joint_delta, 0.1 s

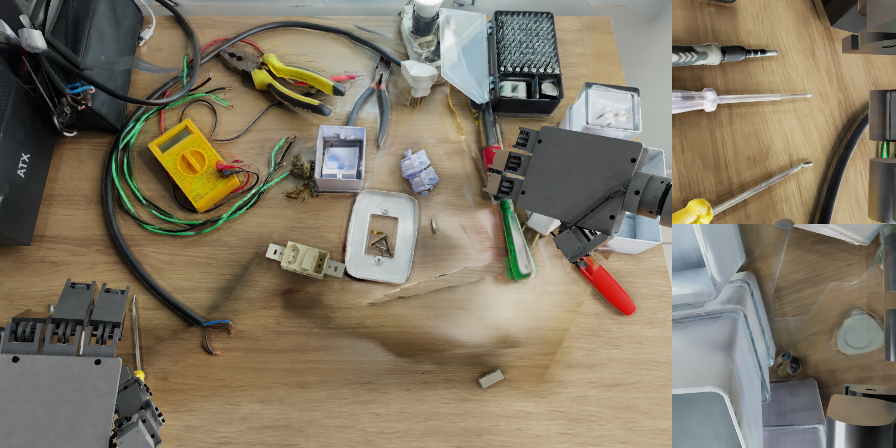R joints -68 59 -133 87 77 -31 98, 534 -341 38, 15 -42 -90, -83 -54 11, 35, tips -59 -68 135, -66 -108 131, -43 -129 132, -5 -90 65. L joints -74 -83 -26 113 101 -59 121, 330 179 108, 21 13 -97, 90 36 24, 28, tips -57 89 122, -59 121 118, -36 146 125, -11 105 32. Camera 294 -68 619, 33 2 -94, 1 -100 -2

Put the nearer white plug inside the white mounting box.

R504503496493496498503503t500499499i501501499m500501500r500500500 L500500500500500500500501t500500500i500500500m500500500r500500501
